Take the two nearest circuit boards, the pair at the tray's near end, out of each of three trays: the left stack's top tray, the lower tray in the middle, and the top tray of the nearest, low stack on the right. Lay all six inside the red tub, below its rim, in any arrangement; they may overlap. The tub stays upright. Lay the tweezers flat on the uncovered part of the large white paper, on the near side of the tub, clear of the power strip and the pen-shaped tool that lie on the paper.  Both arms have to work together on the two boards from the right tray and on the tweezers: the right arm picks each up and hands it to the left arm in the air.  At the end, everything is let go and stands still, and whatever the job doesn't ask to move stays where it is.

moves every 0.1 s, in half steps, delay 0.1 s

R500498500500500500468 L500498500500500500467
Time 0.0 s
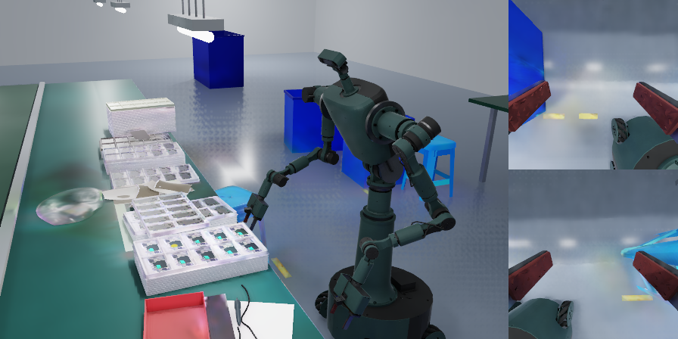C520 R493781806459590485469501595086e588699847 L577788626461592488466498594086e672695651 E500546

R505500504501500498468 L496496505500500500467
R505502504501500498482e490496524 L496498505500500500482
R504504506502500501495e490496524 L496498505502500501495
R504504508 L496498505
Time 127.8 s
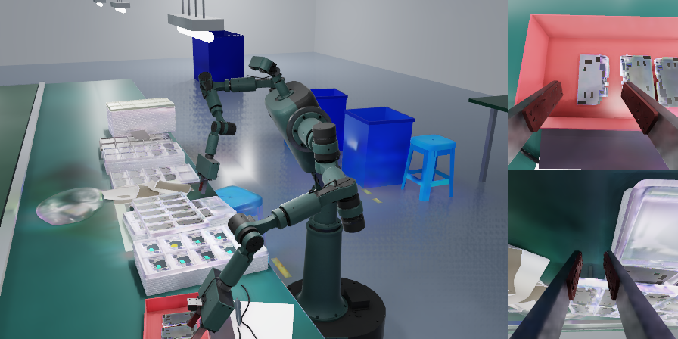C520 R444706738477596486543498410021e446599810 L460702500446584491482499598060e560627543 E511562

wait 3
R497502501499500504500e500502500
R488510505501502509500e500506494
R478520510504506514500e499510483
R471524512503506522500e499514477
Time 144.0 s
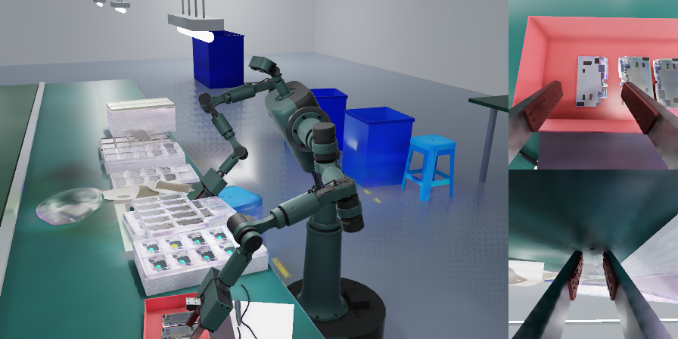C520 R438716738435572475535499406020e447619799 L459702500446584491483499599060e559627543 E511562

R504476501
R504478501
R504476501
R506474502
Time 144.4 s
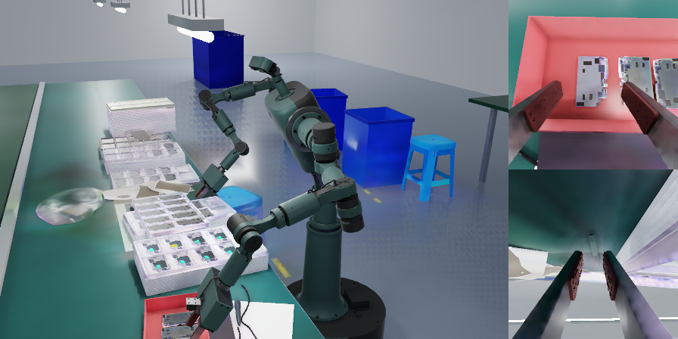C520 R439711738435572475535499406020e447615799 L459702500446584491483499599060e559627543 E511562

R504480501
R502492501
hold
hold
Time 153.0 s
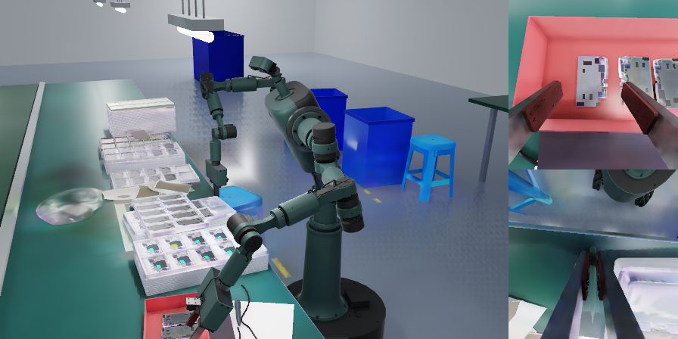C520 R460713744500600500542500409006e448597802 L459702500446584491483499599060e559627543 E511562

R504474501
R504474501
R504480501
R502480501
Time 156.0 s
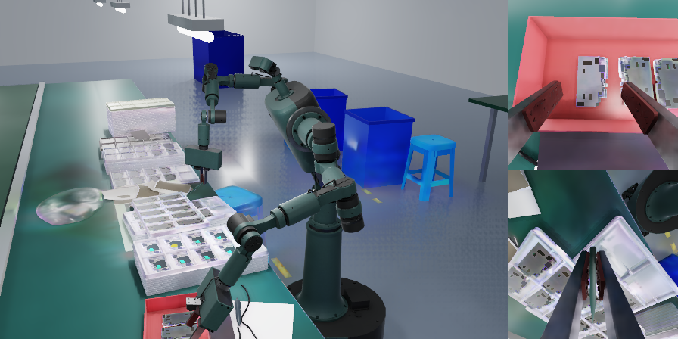C520 R446691728495600502596505472006e453587792 L459702500446584491483499599060e559627543 E511562

R491484470501464498495e507500479
R493484470501464498495e507500479
R496484473499466496495e506500481
R498484474499468496495e506500481
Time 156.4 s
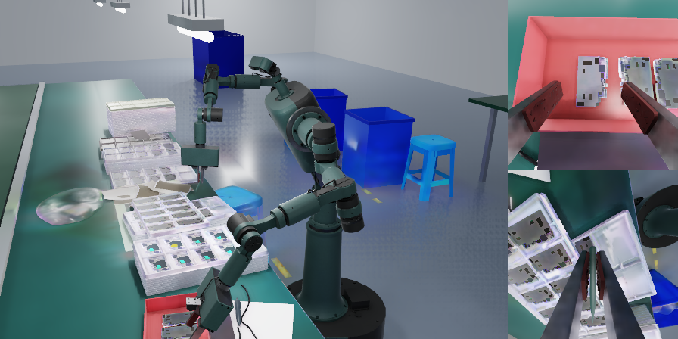C520 R444687722497600501600503500006e455587787 L459702500446584491483499599060e559627543 E511562

R497486476501472498495e508500482
R499488479501474498495e507500483
R500488481499476497495e506500487
R500490485499480497495e503500490
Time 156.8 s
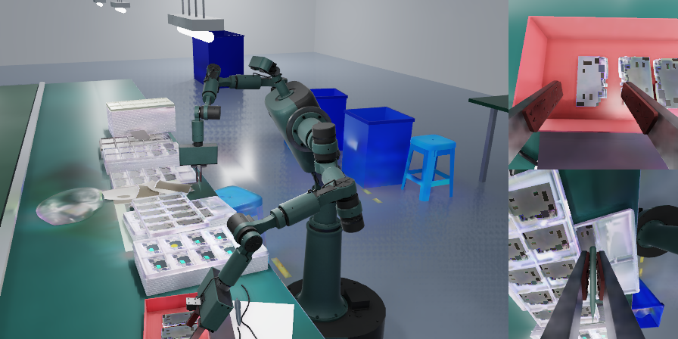C520 R444684717499600500598501521006e456587784 L459702500446584491483499599060e559627543 E511562

R502492488499486497495e502500492
R501496490499490497495e502500494
R499498496500494500495e501502496
Re501500498
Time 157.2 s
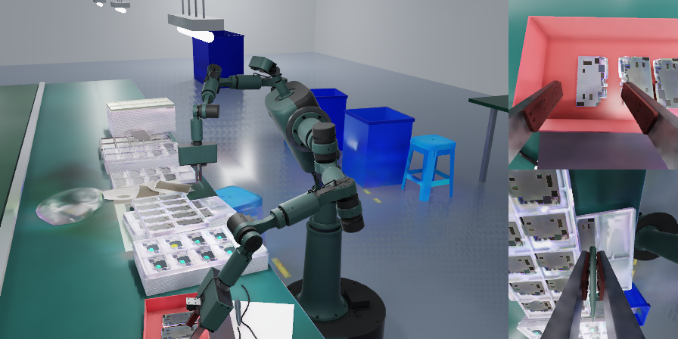C520 R444683715500600500596500529006e457587783 L459702500446584491483499599060e559627543 E511562

hold
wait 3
L487500513500502500500e494500500
L449496553501510503500e475502500
L407488607505522504500e449504501
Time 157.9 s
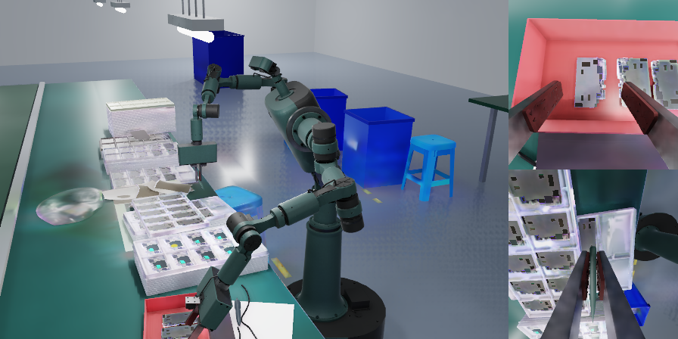C520 R444683714500600500596500529006e457587782 L455702505446584493485499599060e556627543 E511562

L372480660509534505500e423504504
L354470713509544505500e402500510
L356458758509550505500e389496518
L374446795506556506500e379490530
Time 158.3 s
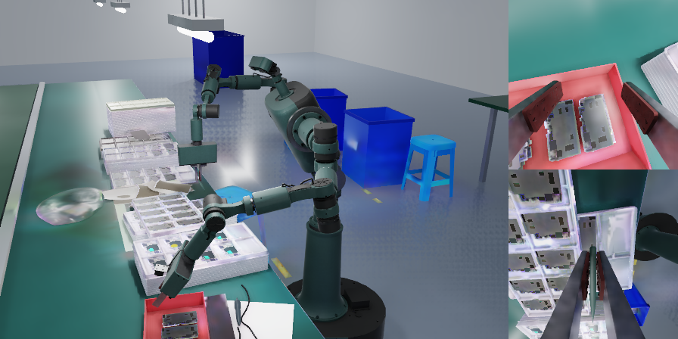C520 R444683714500600500596500529006e457587782 L426696549444581516516492598060e538626546 E511562

L408440819504560506500e372484542
L449436830503564505500e372478557
L492436828499564504500e374470570
L535442810497564503500e383466580
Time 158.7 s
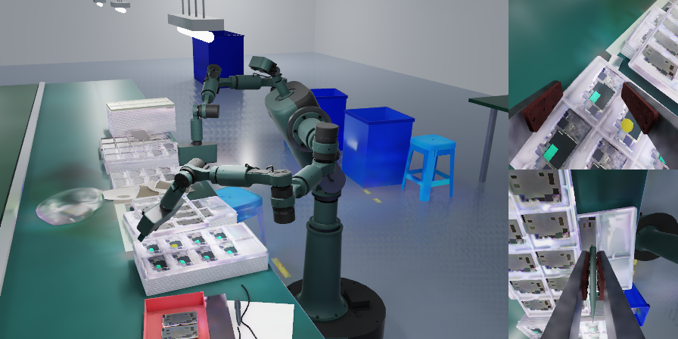C520 R444683714500600500596500529006e457587782 L414682620455579542559491580060e512622557 E511562

L572450782492562504500e396462586
L598462748491556503500e410462590
L611474704491552503500e427464588
L612484660491544503500e445468579
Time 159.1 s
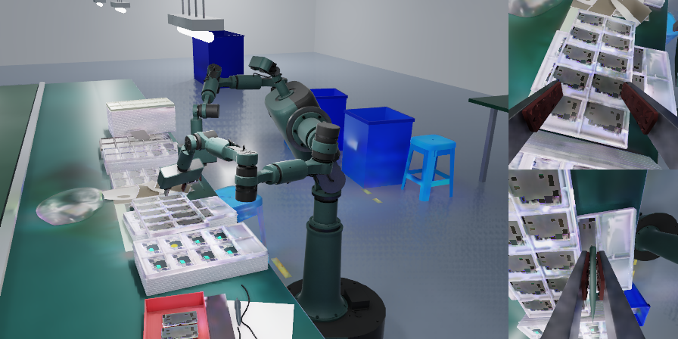C520 R444683715500600500596500529006e457587783 L433674675475581553588496548060e492615575 E511562

L600492620491536503500e459472569
L577498580492526504500e473480552
L545500542495514503500e484488529
L516500516e494496511
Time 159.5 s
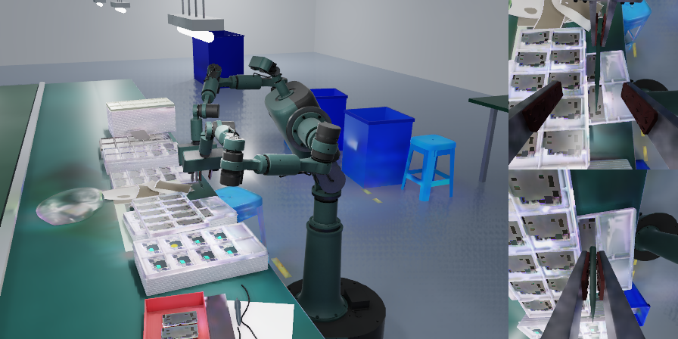C520 R444683715500600500596500529006e457587783 L451673694484584552596500529060e485610586 E511562

hold
hold
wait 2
L492522512e492512512
L480564536e480534538
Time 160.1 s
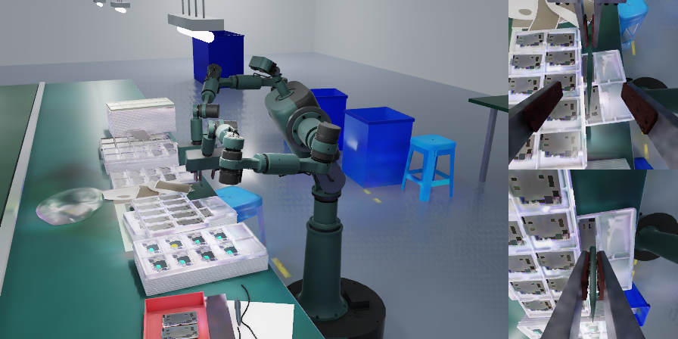C520 R444683715500600500596500529006e457587783 L449674695483584552596501529060e483611589 E511562

L483574541e478538541
L495538522e489520522
L503508505
L502500501
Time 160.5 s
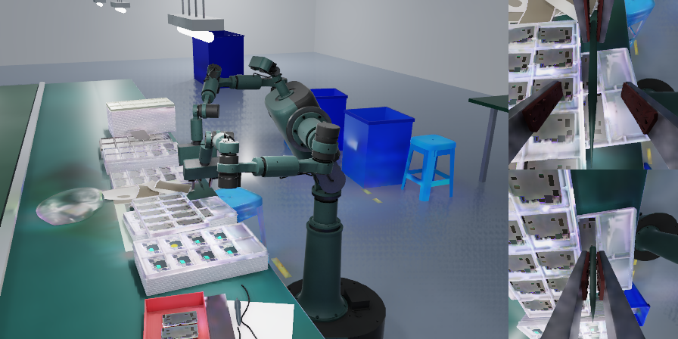C520 R444683715500600500596500529006e457587783 L448684700484584552596501529060e481615594 E511562

hold
hold
L500500500500500500460
L500498500500500500460
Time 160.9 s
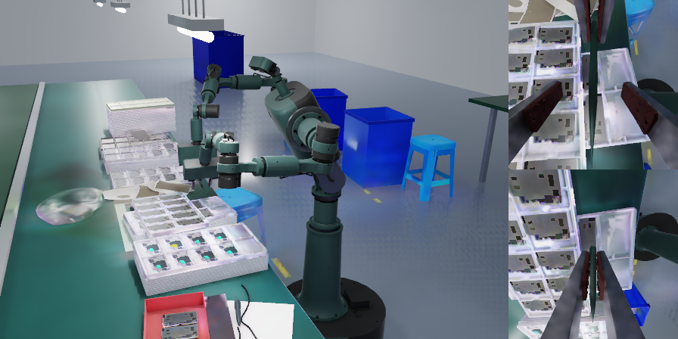C520 R444683715500600500596500529006e457587783 L448684700484584552596501529045e481615594 E511562

L500498500500500500460
L500500500500500500473
L500500500500500500488
L500500500500500500493
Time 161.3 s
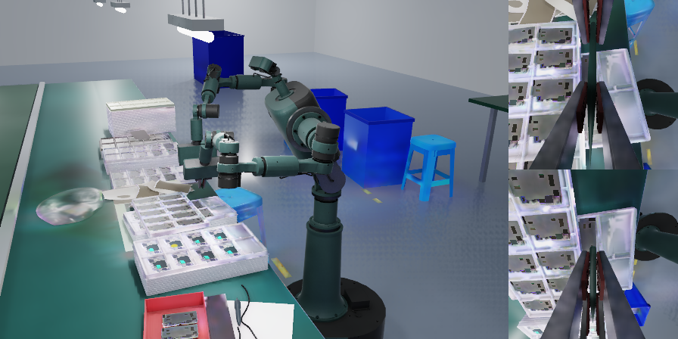C520 R444683715500600500596500529006e457587783 L448684701484584552596500529007e481615594 E511562

L500500500500500500493
L500500500500500500493
R500500500500500500525
R500498500500500500525
R499488502500500500514
R499476504e521464494
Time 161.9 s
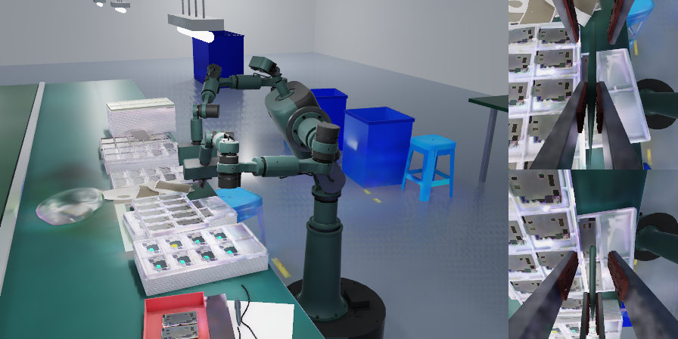C520 R444682715500600500596500529030e458585782 L448684701484584552596500529007e481615594 E511562

R498472506e525456493
R496472507
R498478506
R499490502
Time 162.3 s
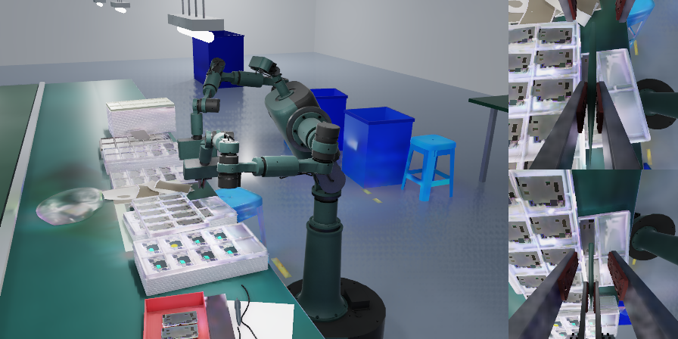C520 R444677716500600500596500529030e461580782 L448684701484584552596500529007e481615594 E511562

Re508490494
Re508492494
hold
hold
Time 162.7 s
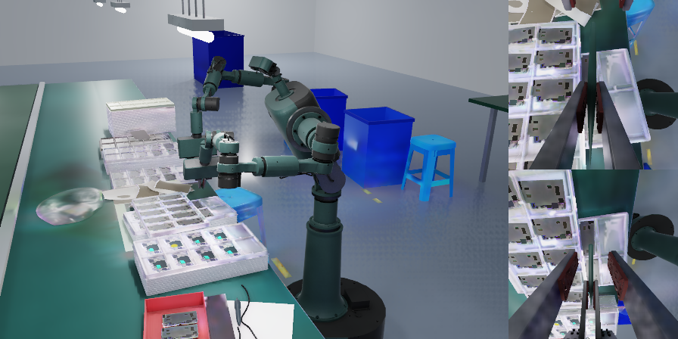C520 R444676716500600500596500529030e461579782 L448684701484584552596500529007e481616593 E511562

hold
L492498493e502502494
L474490471499498502493e508508482
L450482440497494503493e515514465
L435476410495490503493e524520453
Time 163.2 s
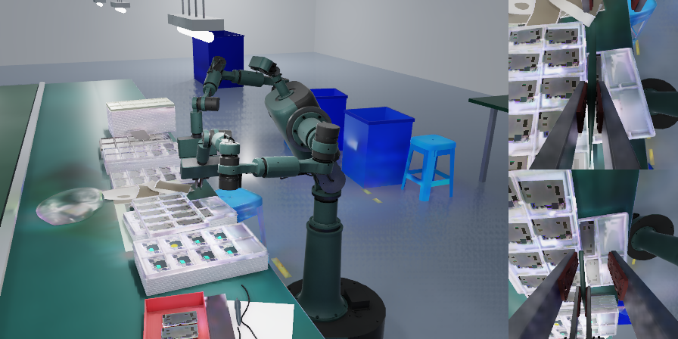C520 R444676716500600500596500529030e461579782 L442681694481584551595503530007e483617589 E511562

L432472379495490503493e532524439
L436474353494490500493e541526431
L446476334495490496493e548528429
L467478323498492493493e554530429
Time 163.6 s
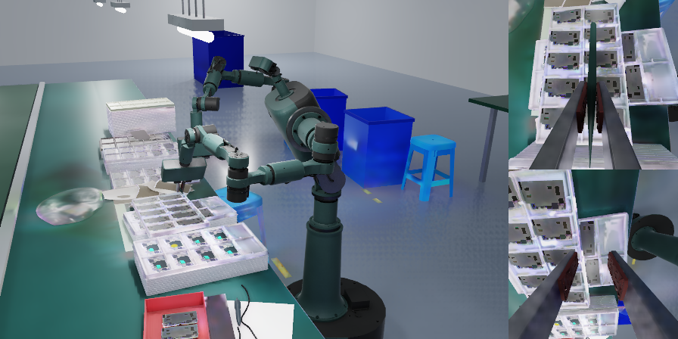C520 R444676716500600500596500529030e461579782 L428675663478586545593505536007e491622576 E511562

L487480319499494491493e560530431
L506482325501496492493e562526438
L522486341505498491493e564524445
L532488361506500494493e559520454
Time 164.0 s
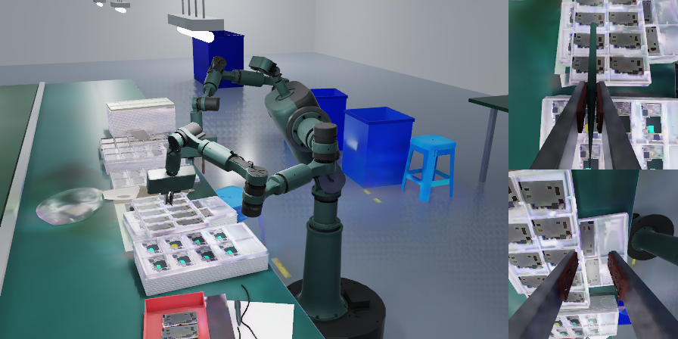C520 R444676716500600500596500529030e461579782 L428671626482587545593500538007e503627563 E511562

L536488388506500496493e552516462
L531492417506500496493e538510474
L519496454e521506486
L507498483e508502494
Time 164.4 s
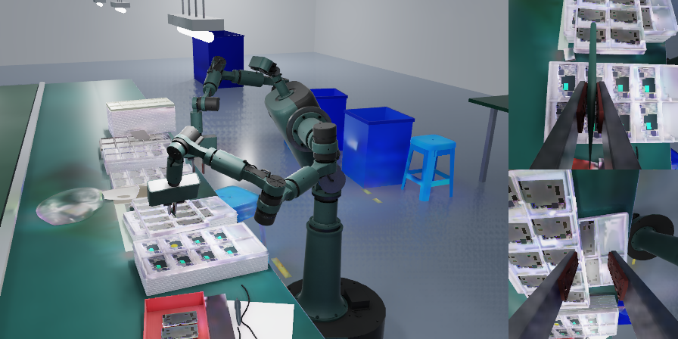C520 R444676716500600500596500530030e461579782 L434669606484586548592496538007e512630556 E511562

hold
hold
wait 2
L504504495e503504499
L509516480503500499493e513510494
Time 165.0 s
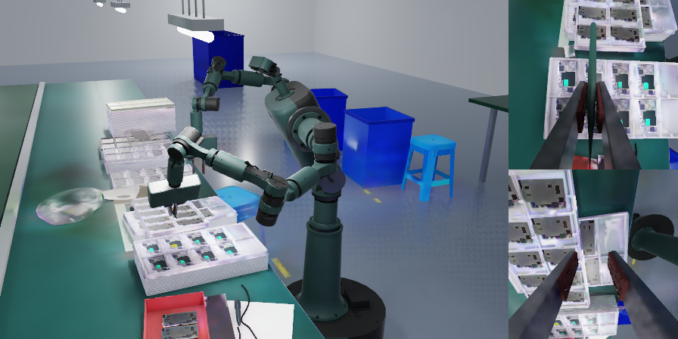C520 R444676716500600500596500530030e461579782 L435669606484586549592496538007e514631555 E511562

L516532457505502497493e525518489
L527546437507502498493e537526485
L539556420507500498493e550532481
L552566405507500498493e560532477
